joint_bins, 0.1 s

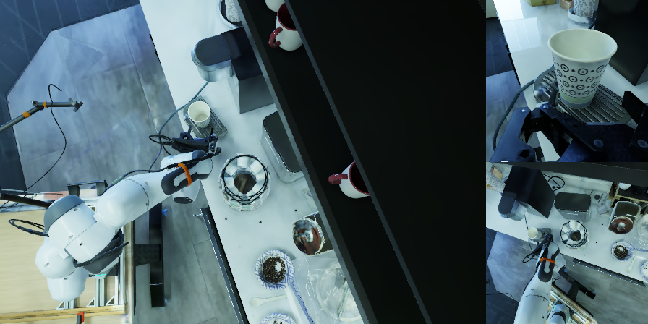R joints 7 21 31 -128 119 144 24, 452 474 100, 19 89 -41, 98 -20 0, 88. Camera 582 3 1479, 2 22 -97, 100 -9 0

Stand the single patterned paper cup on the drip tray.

127 124 127 125 126 126 131 254
